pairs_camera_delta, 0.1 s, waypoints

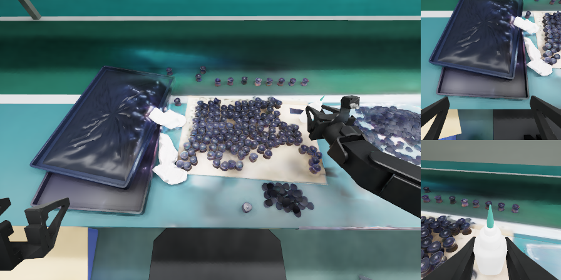R 309 -93 554, -17 -74 66, 98 -15 8, 35. L -296 108 311, 0 -27 96, 100 0 0, 99. Base. Camera 522, -1 -49 -87

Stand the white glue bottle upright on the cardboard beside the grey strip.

R: position x=+1 y=+2 z=+5 rotation rx=-1.9 ry=+0.0 rz=-0.3 grip=-7 | L: position x=+0 y=+0 z=-1 rotation rx=+0.6 ry=+0.1 rz=+0.0 grip=-1 | base forward=+0 left=+0 turn_left=-0.1
